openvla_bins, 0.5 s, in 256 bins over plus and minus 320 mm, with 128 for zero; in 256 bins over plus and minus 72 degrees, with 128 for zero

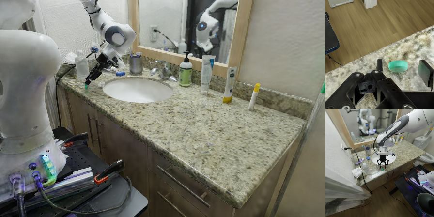R -388 -143 1035, -69 71 13, -28 -43 86, 56. Camera 388, 2 -89 -45

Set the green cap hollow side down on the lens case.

128 129 128 128 128 128 161
